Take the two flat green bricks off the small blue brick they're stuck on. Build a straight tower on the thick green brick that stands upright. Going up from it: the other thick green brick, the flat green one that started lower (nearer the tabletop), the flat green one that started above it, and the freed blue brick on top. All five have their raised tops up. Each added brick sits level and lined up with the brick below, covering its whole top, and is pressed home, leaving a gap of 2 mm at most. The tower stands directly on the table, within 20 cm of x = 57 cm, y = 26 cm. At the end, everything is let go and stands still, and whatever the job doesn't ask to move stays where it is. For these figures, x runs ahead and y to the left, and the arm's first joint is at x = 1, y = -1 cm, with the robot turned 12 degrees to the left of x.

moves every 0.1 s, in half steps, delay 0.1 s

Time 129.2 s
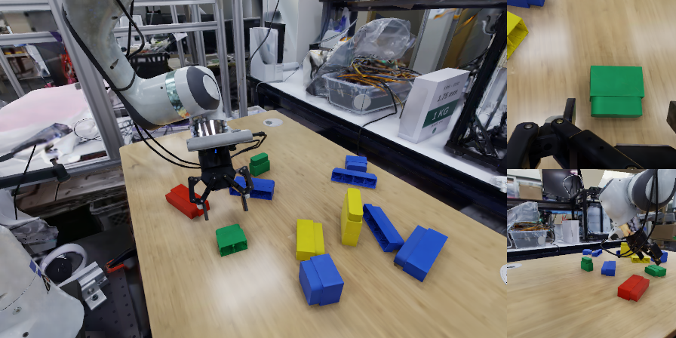C534 R475605353518579441405499469087e419462326

R498488498
R500492500
hold
hold
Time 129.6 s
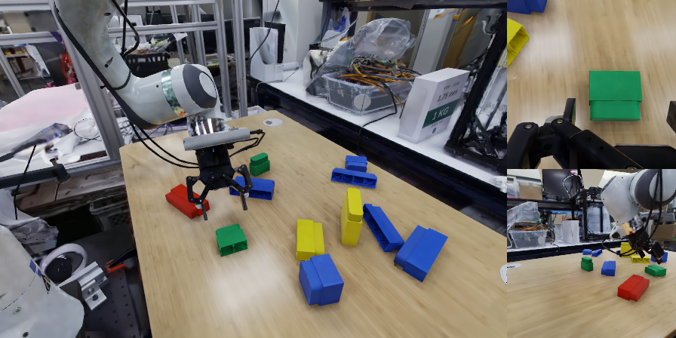C534 R475604352520579441405500469087e418462325

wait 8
R504512496
R506522490
R507534482
R507544476
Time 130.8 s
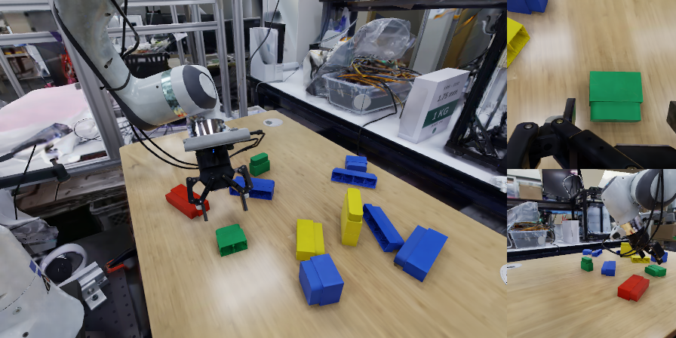C534 R475605352520578441405500468087e419462325

R509548472500500502500
R511548470
R511544472
R511538474
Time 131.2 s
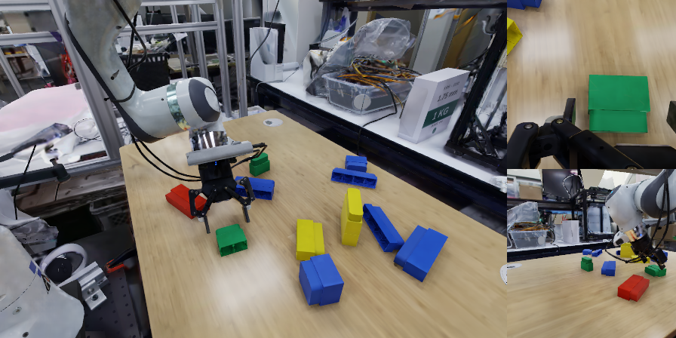C534 R476612348520579441406499467087e423464326

R509530478
R507524482
R506518486
R506514490
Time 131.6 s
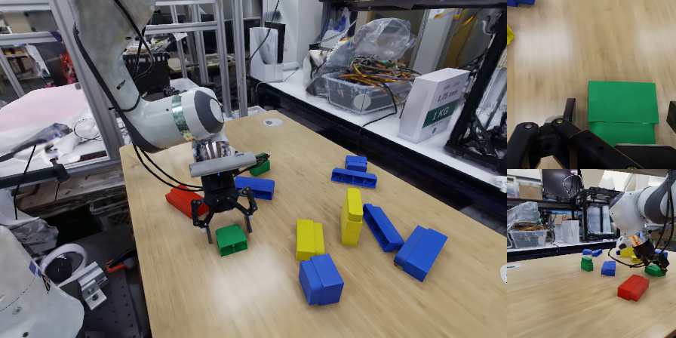C534 R477616345519579441406499467087e426465327

R504508492
R504506494
R504504496
R504504496
